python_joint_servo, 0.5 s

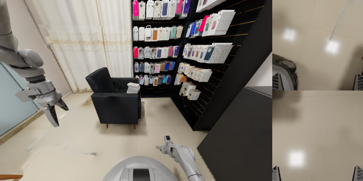R joints -67 0 0 -101 0 -56 0, 420 -229 -168, 48 0 -88, -1 -100 -1, 119. L joints -97 -3 -130 -108 88 36 45, 375 485 315, 0 0 -100, 95 31 0, 119. Base. Head 0 30. Camera 38 24 692, 87 0 -50, 0 -100 -1
right.servo_j([-1.172, 0.008, 0.007, -1.767, 0.007, -0.970, -0.004])
right.gripper.move(0.119)
left.servo_j([-1.690, -0.050, -2.275, -1.884, 1.529, 0.631, 0.793])
left.gripper.move(0.119)
base.move(0.000, 0.000, 0.000)
head.move(-0.002, 0.524)

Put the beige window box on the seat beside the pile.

base.move(0.023, -0.008, -0.014)
head.move(0.000, 0.524)
